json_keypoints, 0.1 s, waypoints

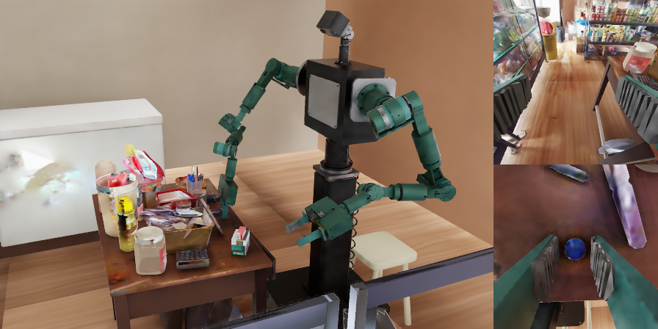R 396 -200 18, 18 0 -98, -5 -100 -1, 30. L 362 466 248, 94 -1 -35, -1 -100 2, 80. Camera 937 1617 948, -32 -88 -34, -94 34 0
{"right": {"points": [374.4, -199.9, 135.8, 397.5, -175.3, 18.0, 394.9, -224.9, 17.6]}, "left": {"points": [249.6, 467.6, 290.4, 361.6, 415.9, 249.4, 362.2, 515.9, 247.2]}}

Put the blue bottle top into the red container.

{"right": {"points": [374.2, -200.3, 134.3, 397.3, -176.2, 16.6, 395.3, -224.1, 16.1]}, "left": {"points": [249.6, 467.6, 290.4, 361.6, 416.0, 249.3, 362.3, 516.0, 247.3]}}
